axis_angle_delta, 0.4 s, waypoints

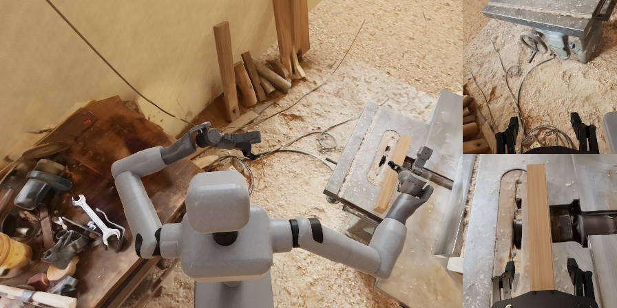R 328 -792 91, 62 -41 -66, -57 -82 -3, 72. L 394 -135 228, 19 -75 -63, -95 1 -30, 72. Camera -184 -20 1183, 50 -1 -87, -5 -100 -2

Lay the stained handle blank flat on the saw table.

right position: -0.3 0.3 1.8; rotation: -0.79 -0.06 -0.61 0.1; gripper: 7.2
left position: 0.0 0.0 0.0; gripper: 7.2
